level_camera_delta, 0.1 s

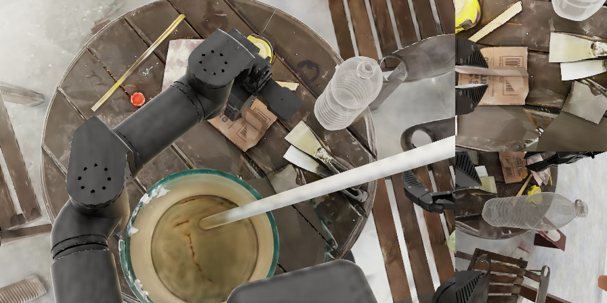R 360 1026 200, -38 60 71, 87 -3 50, 108. L 28 1168 317, -1 100 -1, -66 -1 -75, 22. Camera 1250, 0 98 19, 100 0 0

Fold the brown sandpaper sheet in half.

L501498501500500500503
